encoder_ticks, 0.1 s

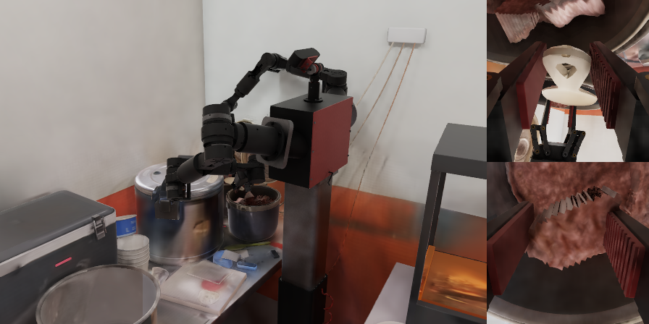R joints 7 61 117 58 -21 41 63, 551 -281 200, 0 0 -100, -76 -65 0, 46. L joints 25 93 1 -99 -7 79 76, 340 -116 231, 56 -48 -67, 56 82 -12, 31. Camera -763 1386 1045, 55 -76 -34, -81 -59 0
2123,2742,3379,2705,1814,2520,2770,46,2331,3101,2062,922,1967,2951,2918,31

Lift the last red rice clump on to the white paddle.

2135,2743,3381,2704,1809,2532,2759,48,2330,3104,2061,922,1966,2953,2918,0
